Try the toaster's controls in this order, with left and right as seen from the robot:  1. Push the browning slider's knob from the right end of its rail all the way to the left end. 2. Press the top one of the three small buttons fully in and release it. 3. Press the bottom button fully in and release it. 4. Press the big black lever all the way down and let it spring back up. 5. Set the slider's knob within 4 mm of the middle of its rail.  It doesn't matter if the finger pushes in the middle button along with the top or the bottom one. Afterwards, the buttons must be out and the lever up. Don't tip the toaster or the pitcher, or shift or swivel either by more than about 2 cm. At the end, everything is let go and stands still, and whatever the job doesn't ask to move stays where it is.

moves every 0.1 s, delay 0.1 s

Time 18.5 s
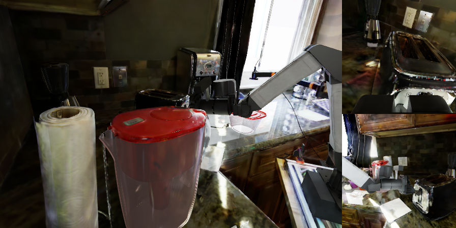C521 R515575430420521556551477583000

R499501496
R499501496
R499502496
R499501496
R499502496
R499501496
R499501497
hold
R506502508500504500500
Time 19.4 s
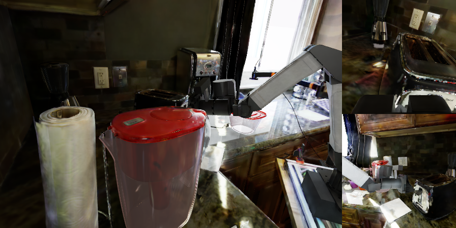C521 R512576426415521549545479587000

R512501518501508499500
R513500519502509499500
R512500518502509499500
R511500515502507499500
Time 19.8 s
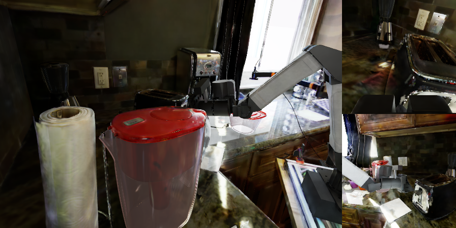C521 R512576425415521549545480587000

R508500510501505499500
R505500506501503500500
R505500506501503500500
R519501502500504499500
R533501499500504498500
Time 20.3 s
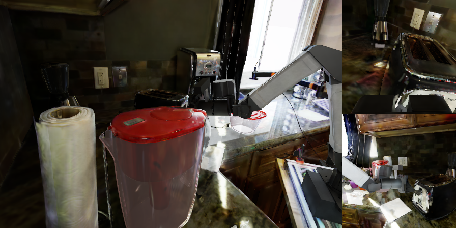C521 R514576427417522551547479586000

R541503496499504497500
R535496491500501499500
R521493490
R512496491500498500500
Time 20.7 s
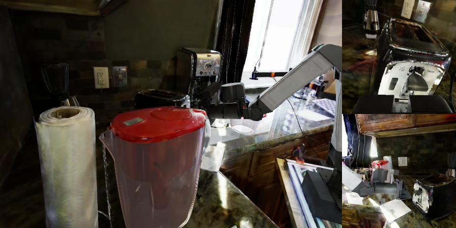C521 R527580428422527557552478582000

R504496492500497501500
R500493492500496501500
R500492492500496502500
R499491492501496502500
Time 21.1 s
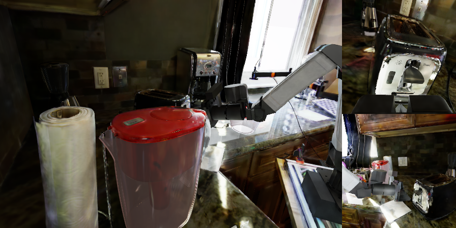C521 R528581428423528557553477582000

R499491491500496502500
R498491491500496502500
R497492492500496502500
R498496493500496501500
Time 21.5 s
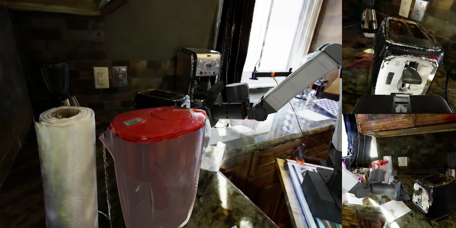C521 R529580428422526557553478582000

R498500493500497500500
R498502495
R498500497
R499499499
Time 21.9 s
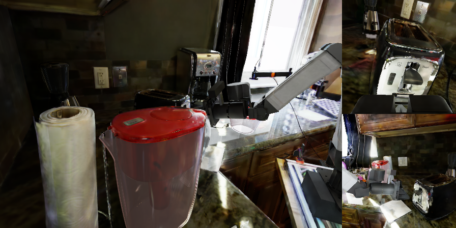C521 R529579427421526556552478583000

hold
R495498495500498500500
R490497490500497500500
R483495489501496501500
R478492492501496502500
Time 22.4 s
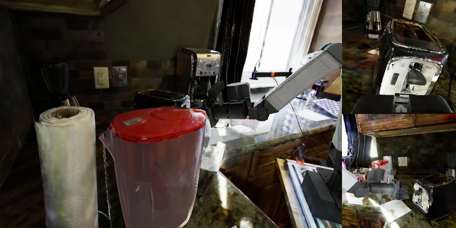C521 R528579425420526554550478584000

R476490502502498503500
R475490511502500503500
R479497514501501502500
R483501515
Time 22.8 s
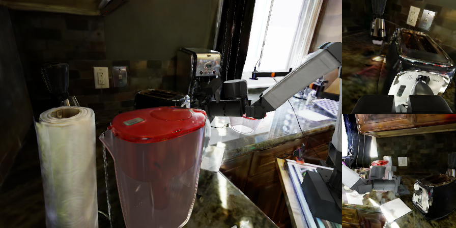C521 R521575425418522552548478585000

R488503512
R490503509
R493504508
R494505508
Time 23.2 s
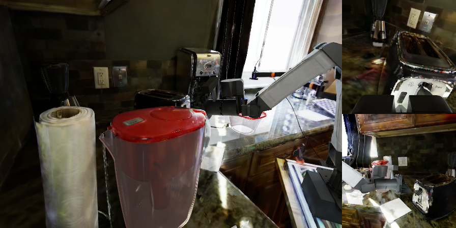C521 R520575425417521552548478585000

R494505508
R494505508
R497505507
R499503505
R499500503
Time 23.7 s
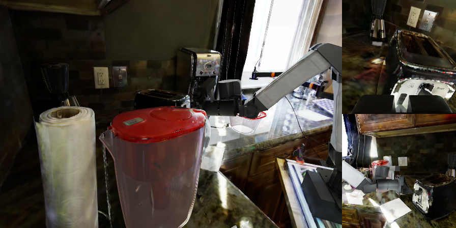C521 R518576426418522552548478585000

hold
hold
hold
R501502500
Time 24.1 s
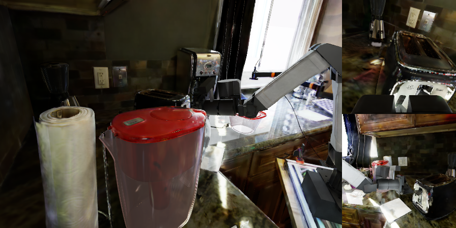C521 R518575427418522553548478585000

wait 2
R496501503500501500500
R492501505
R489501506
R490499506500501501500
R493498505
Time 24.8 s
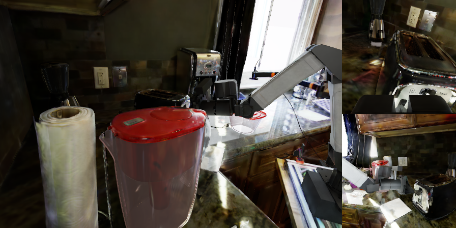C521 R515576428418522553548478585000

R495499504
R496499503
R496498503
R496498504
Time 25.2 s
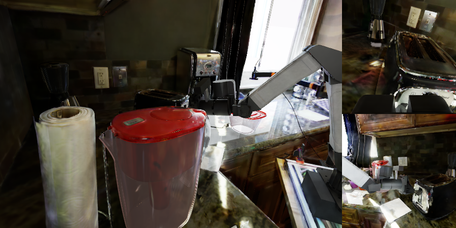C521 R514576429418522553548478585000

R496499504
R496499504
R496499504
R509498497
R522498490500501500500
R531501485499501499500
